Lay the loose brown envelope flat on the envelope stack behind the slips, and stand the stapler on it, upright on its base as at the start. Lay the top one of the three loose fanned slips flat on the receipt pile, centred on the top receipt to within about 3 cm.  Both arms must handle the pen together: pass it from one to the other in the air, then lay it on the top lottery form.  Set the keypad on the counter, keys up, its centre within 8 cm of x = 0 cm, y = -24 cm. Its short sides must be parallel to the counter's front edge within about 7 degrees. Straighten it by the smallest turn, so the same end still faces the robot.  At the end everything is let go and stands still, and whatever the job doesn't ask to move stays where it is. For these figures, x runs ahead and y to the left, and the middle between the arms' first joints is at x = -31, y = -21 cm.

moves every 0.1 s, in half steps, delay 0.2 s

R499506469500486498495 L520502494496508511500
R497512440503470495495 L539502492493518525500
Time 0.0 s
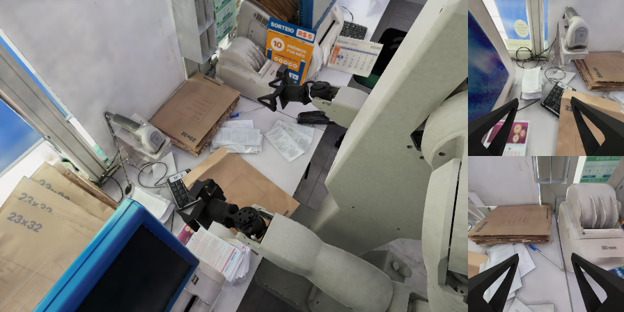C559 R526673423420539545550503587089e661659339 L464672316419538545548499588089e607658242

R500514451503476495500 L537512490490514516500
R506514454504476493494 L539520488489514514493
R501512441503470495494 L542506493491518523493
R498508451503476497500 L536504495494516517500
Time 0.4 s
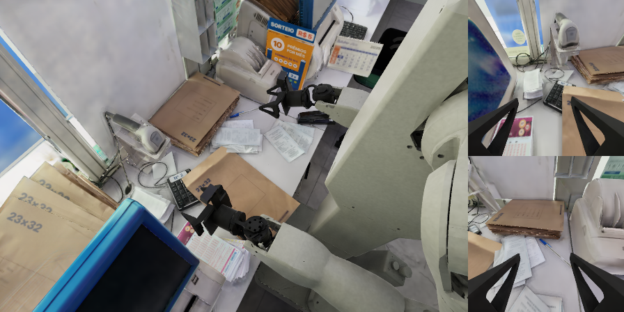C559 R525676414415542532536502593082e667657344 L469674313418530549554512583087e610654233

R504514454505476495495 L541514489490516516500
R501514439504470493495 L545508489491518525500
R501512449503474495500 L534506493494514517500
R502512455505476495494 L539516490491514514493
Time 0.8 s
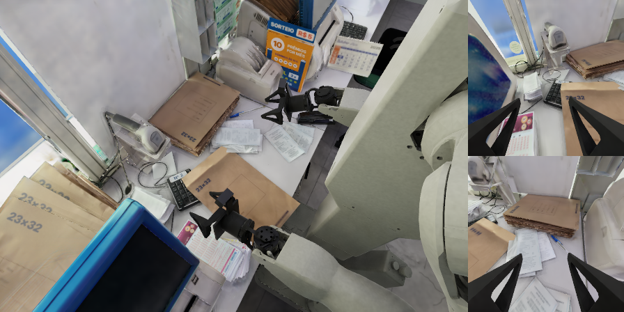C559 R524678401411544514516500599073e672655350 L476672313420517558560526576082e612650224

R501514441505470495494 L543508491491518523493
R499512449501476496500 L536506495494514517500
R501512457503476495494 L537512490490514516500
R500514445505470495494 L543510489489518522500
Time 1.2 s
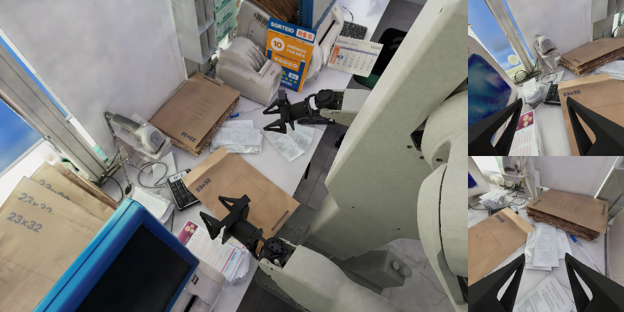C559 R525680390412547498498499600067e677653359 L484674310424511564563538568075e613645216

R498510451503476497500 L536506494494516517500
R497510458505476495494 L537512490493514515492
R497514446505470495494 L543508491491518523492
R498510453503476497500 L534506493492514517500
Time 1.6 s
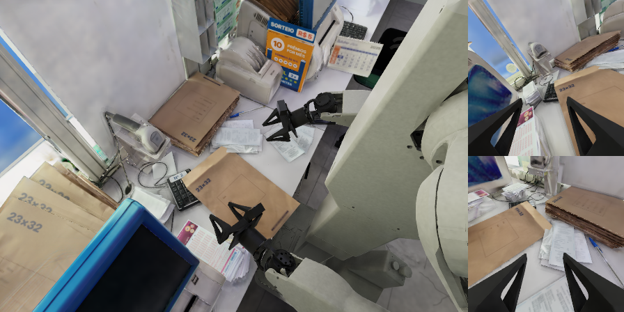C559 R525682381414549485482498598059e678652367 L490676308430505571563550559072e613640210

R498512461505478495494 L537510490492514517500
R497516446505470495494 L543508489491518523500
R496510452503474497500 L536508494493514515500
R497512465505478497494 L533512489492512517493
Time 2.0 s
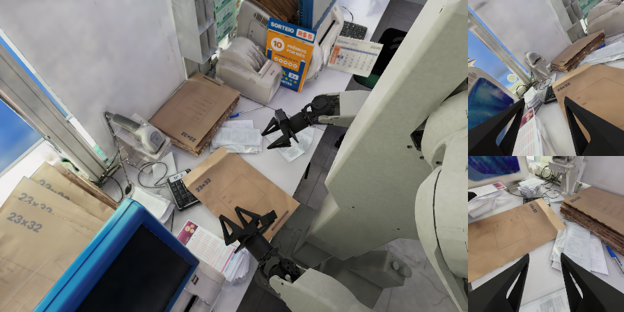C559 R525684366422553466460499591049e676652375 L499677307439499579560564548067e613636205

R496516450505470495494 L541506489491518525493
R498512454503476497500 L532506493492514517500
R494508464505478497494 L534510487493514515500
R496514452505472495494 L541506489493516523500
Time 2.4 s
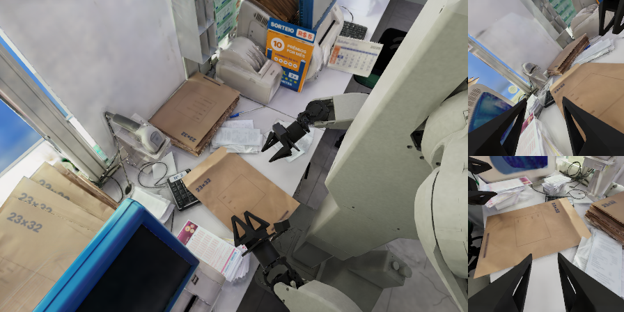C559 R525686356430555455445499584043e672653382 L505679305446496584555574539060e614634202

R500512455503476497500 L535506491492514517500
R493510466504478499495 L535510489491514514492e486480470
R494516452505470495495 L541506489491518523492e476476462
R495514456503476495500 L533506491492514517500
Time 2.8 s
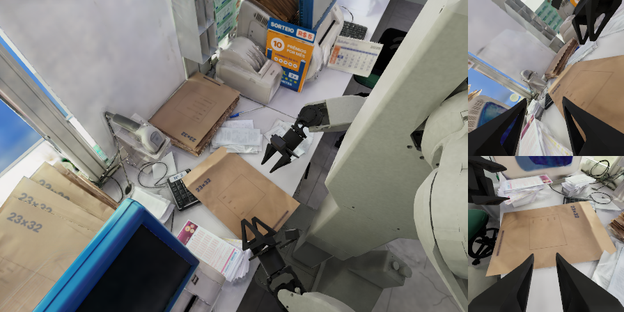C559 R525688348439558446433499574035e666655388 L511680303454493589547583531057e613631199

R488514469506484499500 L537510492492514517500
R492526459506480499500 L547508490491518525500e470474461
R499546440501482496495 L556512486488522528493e460466448
R490550453500492500495 L557516484486526528493
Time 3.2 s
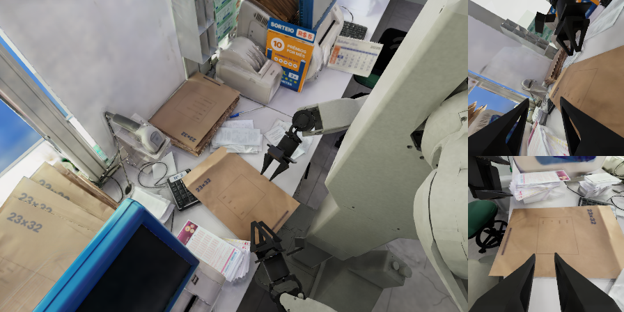C559 R526694335453561436420501560031e659657390 L520681301467491594533592520051e608626192

R491534477 L530508486490514516500
R496532479 L529506490492512517500
R496536479 L543508489491516525500e470474467
R495534487 L556512488488522528492e463468461
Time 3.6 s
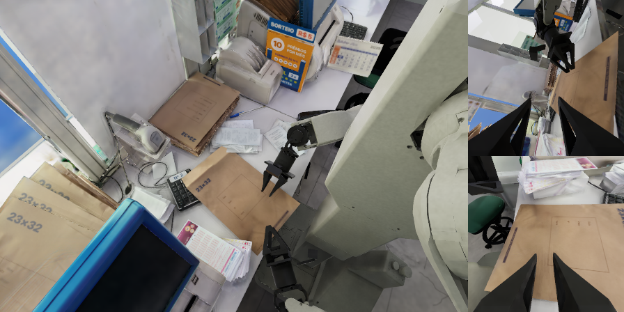C559 R526700330455561435418502558027e656659388 L526683298478494597522597511045e603622186

R500524490 L555514483488524528492
R498518500 L544530493491516523494
R498516502 L544548505493512515500
R504514499 L537562518496506507500e472522504
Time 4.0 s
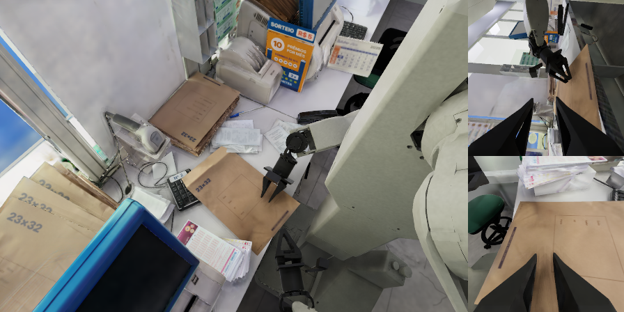C559 R525705328455561435419502558027e655660387 L538688295495500600502600500037e599620182

R507506497 L523560525e465534511
R509504496 L513562525
R507504497 L497538514
R511506494 L494512509e470508496
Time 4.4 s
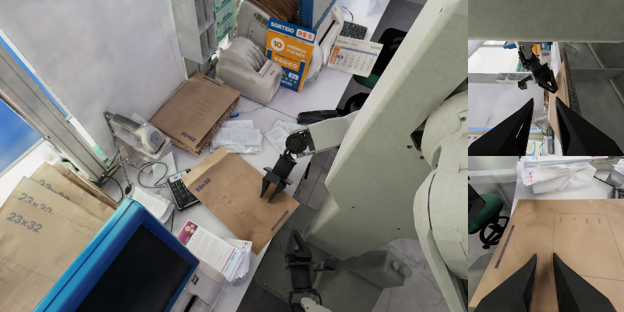C559 R525706328454561435419501558027e656660386 L545699299496500600501600500037e596622183

R516506493 L495496505e465494484
R521506490 L503496503
R521506488 L492498500
R515478507 L493496503e468494487
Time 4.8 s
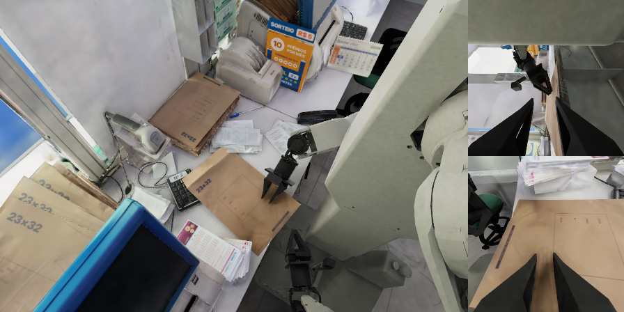C559 R527706326454561435419501559027e657659386 L545701300496500600500600500037e591624183

R509450523502498502500 Le459492483
R503436533
R501450541508498512500 L490500498
R503460542512494521500
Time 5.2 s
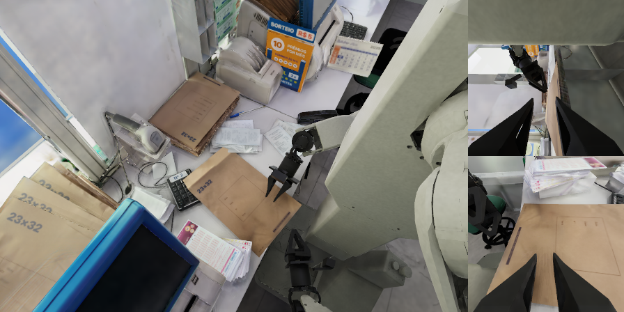C559 R529697330453560435419499558027e660657390 L544701299497501600499600499037e587624181

R505474544514492530500 L505500503e458490485
R506486548515492534500 L504500501e450488483
R509494545515490534500 L499502496
R511494543516490532500 L484498497
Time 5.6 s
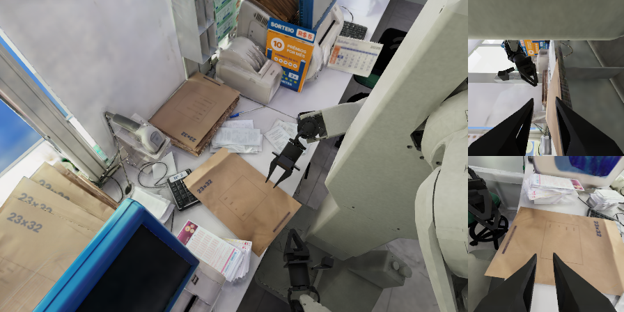C559 R528691338445555438418479554027e664653396 L546701301496500600501600500037e584623181

R506490546516492532500 Le465494490
R507490544516492532500 L512502503e459490489
R507490542516490532500 L507502497
R509492543516490532500 L484498497
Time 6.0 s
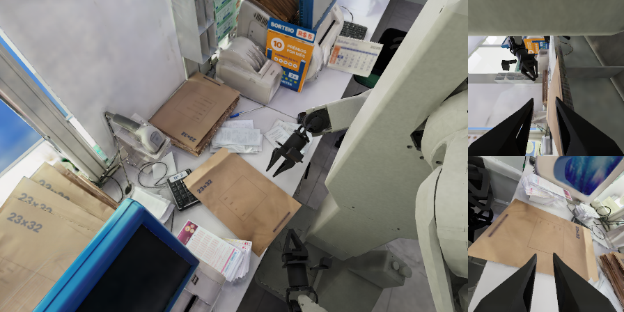C559 R528688346436547440423455546027e668648403 L547701301496500600501600500037e580622179

R507492544515492534500 L496498501
R507494544516492532500 L508502500e461492492
R510496541516490532505 L506502499e457490491
R509494543516490532505 L495500497
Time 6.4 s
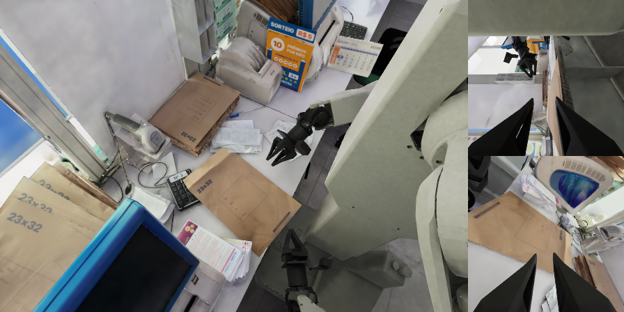C559 R529685354429536440435432536027e672643409 L545701301495500600501600500037e576622178

R506494546516490532505 L488498499
R507494544514490532500 L506502501
R507494544514492532500 L510502500e466492495
R507494542516492532500 L504500499e462492494
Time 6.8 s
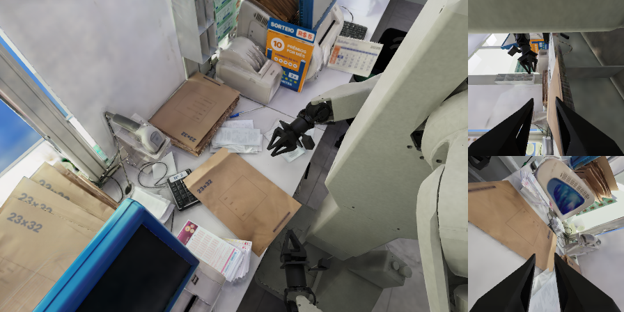C559 R529681364425522438456413523032e673639413 L544701300495500600500600500037e571620177

R508494541516490532500 L493498496
R508494541514490532500 L486498499
R504500528509494516500 L504500501
R505500524507496514500 L512502501e476494497
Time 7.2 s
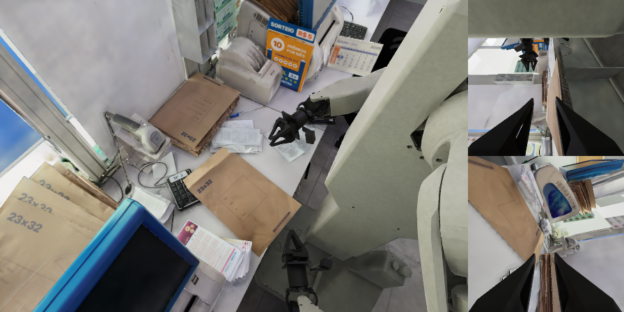C559 R529678371424511436475404513032e674638414 L542701300496500600498600500037e568620177

R503494525508494520500 L506500501e472494496
R503494525508494520500e488486528 L494500499
R500502520506496510500e489484532 L486498499
R500498518509496508500
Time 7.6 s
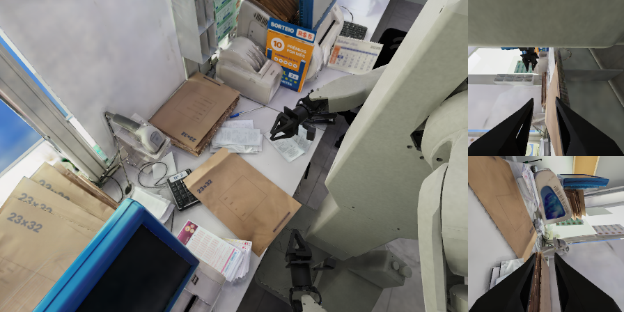C559 R530678376425505434487401507032e673637417 L543701300496500600499600500037e566620176

R500496518508496512500 L510502500
R501496516506496511500 L506502499
R501500516506496511500 Le480496498
R501496516506496511500e489488522 Le476496499
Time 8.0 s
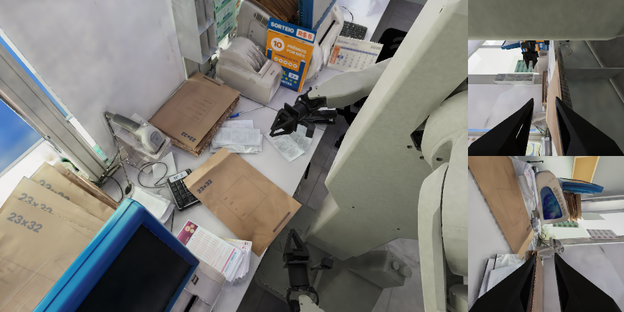C559 R530677378426503433493400503032e672635420 L544701300496500600500600500037e564620176

R501498516504498509500e489486524
R501498513503498505500 L494500501
R500502508 L502500500
hold
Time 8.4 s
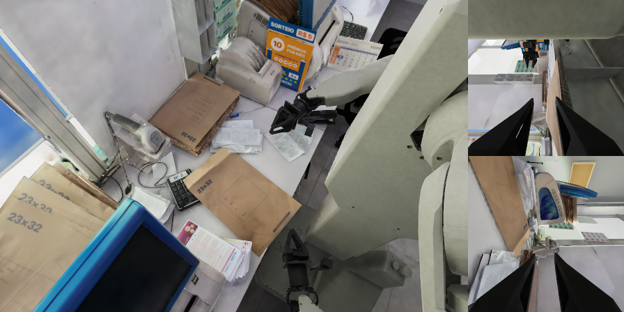C559 R530676380427500432500400501032e670634422 L544701300496500600499600500037e562619176

hold
hold
hold
hold
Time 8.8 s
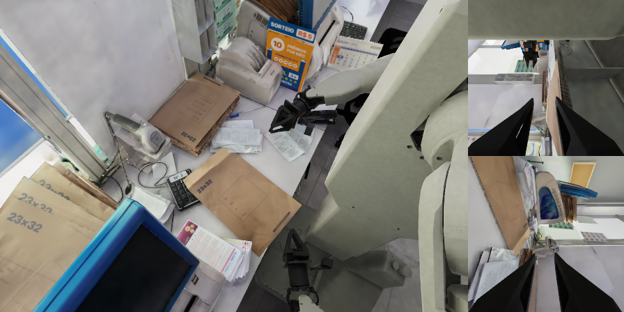C559 R530676381427500432500400501032e670634422 L544701300496500600500600500037e562619176

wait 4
R486500499 L508512520
R472500498 L516524540
R475498501 L507536542
R486494497 L500538539
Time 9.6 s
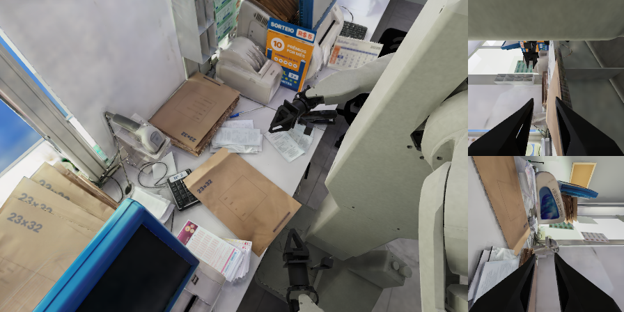C559 R528676382427500431500400500032e669635423 L545704304496501600499600499037e563623179

R498500498e496494511 L491526533
Re495490513 L488512534
L488502534
R496494509 L490498535
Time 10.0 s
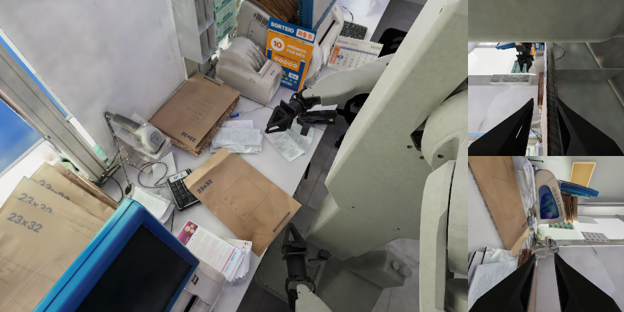C559 R527677380428500431499400501032e667635423 L544709309495501600500600499037e566629183

L495498522500502500463
L501498513500502500463
L505500503500500500478
L503502503
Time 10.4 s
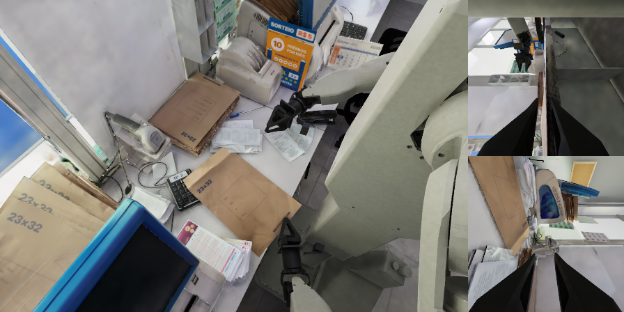C559 R527676381427500431500400500032e667635424 L542709313496501600499600499003e565631185

L504502501
L504502501
L504502501500496500498
L502502502500492500498
L500500502500490500498
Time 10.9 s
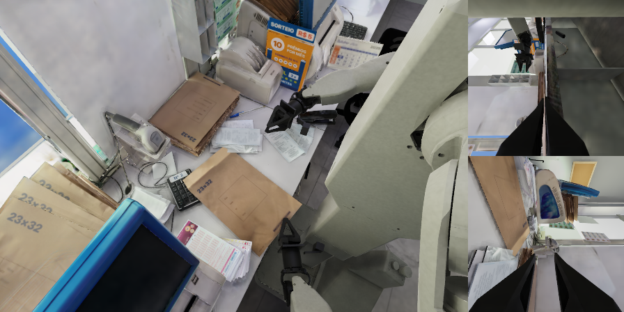C559 R527676381427500431500400500032e667635424 L542709313495500600499600500002e566631185

L500502498500488500498
L501496496510492512498
Re496492511 L505490497520498523498
Re495492513 L510488510515512517498
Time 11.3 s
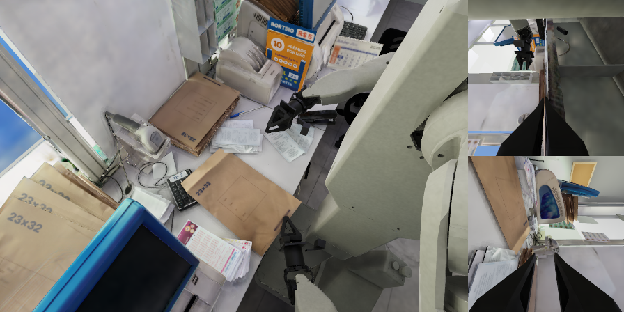C559 R527676381427500431500400500032e667635424 L542707314489497599495600503002e568633186

L511486525508522510498e481516514
R497498503 L505462534507528508498e464506505
L499450533505528503498
L490434527502520500498
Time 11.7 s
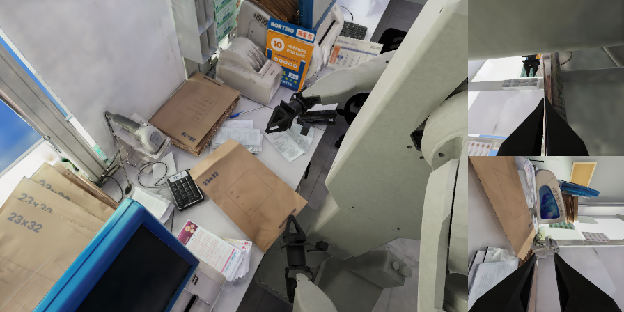C559 R527676381427500431500400500032e666634425 L547704318505488599489599512002e566634188

L478432516498512502498
L479430512500508502498
L470440516498510498498
L457450521495510495498
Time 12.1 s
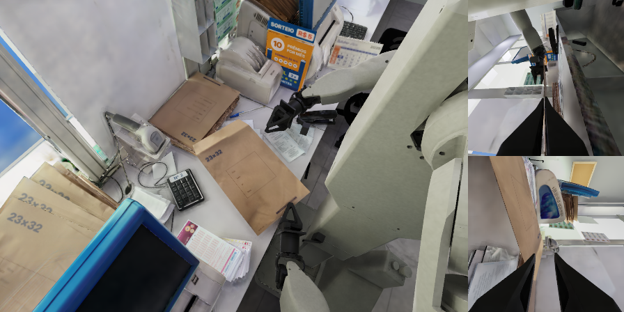C559 R527676381427500431500400500032e666634425 L544692322514489598489599512002e559632186

L445454525495508497498
L457464517
L469474512498504500498
L473480513495506497498
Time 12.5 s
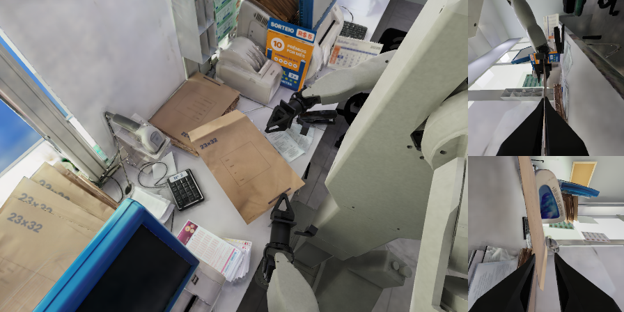C559 R527676381427500431500400500032e666634425 L536684327518492598492599509002e553630185

Re496494509 L471480512497506497498
Re496494509 L469476512500504500498
L476482509498502500498
L484488507
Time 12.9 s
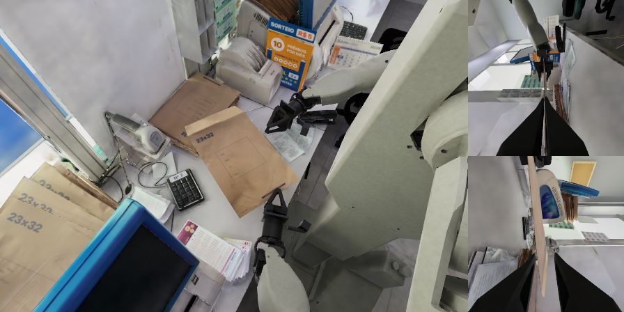C559 R527676380428500431500400501032e666633426 L532681329522495597495600506002e549630186

L487488505498502498498
L483488504
L481486504
L482488506500502500498
